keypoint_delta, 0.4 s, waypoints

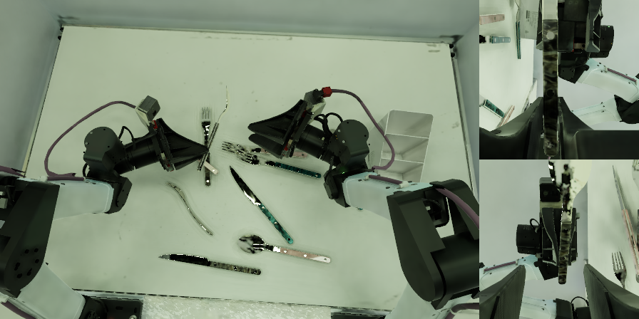R 33 613 243, -87 5 48, 3 100 -6, 51. L -86 624 206, 93 7 36, 5 -100 9, 12. Camera 749, -1 96 28, 100 1 0

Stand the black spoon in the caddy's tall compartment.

R478493512499493491496483499 L524489497506495480509471484
